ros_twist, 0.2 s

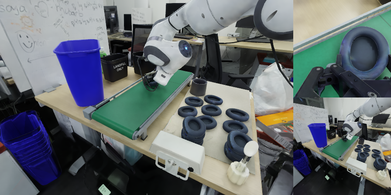R 813 52 101, 72 -6 -69, -7 -100 0, 76. Camera 180 481 465, 72 -45 -53, -53 -85 0

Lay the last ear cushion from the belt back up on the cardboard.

twist: {linear: {x: -0.027, y: -0.062, z: 0.068}, angular: {x: -0.35, y: 0.01, z: 0.42}}
gripper: {position: 0.055}
